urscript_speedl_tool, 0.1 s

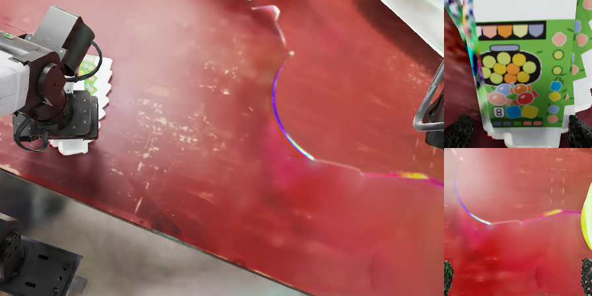R 334 394 184, 14 88 45, 96 -1 -28, 94. L -150 681 271, 0 99 12, 100 -1 9, 71. Camera 705, 14 93 35, 99 -15 0

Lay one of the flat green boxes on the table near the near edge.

speedl(in_tool([0.000, 0.000, 0.000, 0.00, 0.00, 0.00]), a=5) # right
rq_move(0) # right
speedl(in_tool([0.000, 0.000, 0.000, 0.00, 0.00, 0.00]), a=5) # left
rq_move(60) # left
